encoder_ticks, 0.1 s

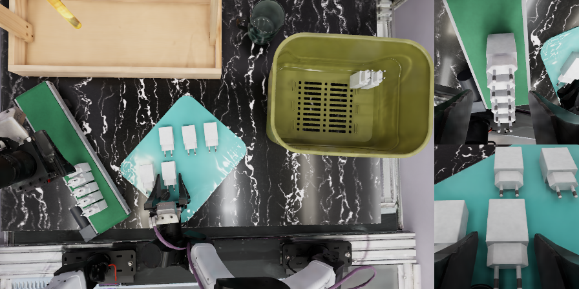R joints 81 137 64 50 76 21, 231 111 21, 99 7 -9, 7 -100 1, 56. L joints 9 91 78 -71 1 -13, 267 341 156, 12 1 -99, 38 -93 4, 56. Camera 313 0 741, 1 -4 -100, -2 -100 4
2968,3605,2776,2620,2909,2286,56,2155,3078,2933,1244,2057,1897,56

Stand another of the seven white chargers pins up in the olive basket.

2969,3605,2776,2621,2909,2285,27,2155,3078,2933,1244,2057,1897,56
